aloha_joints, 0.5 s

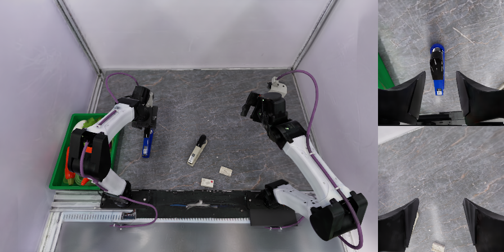R joints 18 59 53 -26 18 25, 315 -232 234, 86 -2 -51, -15 -96 -22, 81. L joints -13 92 63 -41 -2 -9, 319 228 90, 36 -4 -93, -8 -100 1, 55. Camera -161 14 954, 48 2 -87, 1 -100 -2
[-0.234, 1.600, 1.101, -0.713, -0.042, -0.159, 0.68, 0.321, 1.037, 0.924, -0.460, 0.307, 0.439, 1.00]

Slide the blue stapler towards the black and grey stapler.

[-0.227, 1.616, 1.127, -0.711, -0.060, -0.158, 0.67, 0.321, 1.037, 0.924, -0.460, 0.307, 0.439, 1.00]
